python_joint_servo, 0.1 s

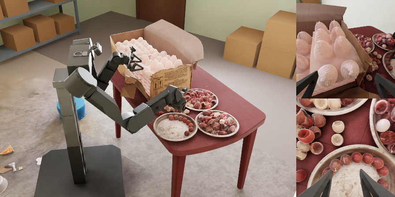R joints -43 3 27 -70 -19 14 87, 568 -50 87, 33 14 -93, 62 -78 10, 48. L joints 6 -8 6 142 9 2 -80, 360 240 264, 93 1 -37, 0 -100 -1, 99. Camera 172 -1542 1217, 11 82 -56, 99 -13 0
right.servo_j([-0.748, 0.053, 0.472, -1.223, -0.337, 0.240, 1.511])
right.gripper.move(0.048)
left.servo_j([0.100, -0.136, 0.101, 2.484, 0.159, 0.037, -1.398])
left.gripper.move(0.099)

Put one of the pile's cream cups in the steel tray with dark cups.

right.servo_j([-0.854, 0.026, 0.584, -1.069, -0.396, 0.274, 1.500])
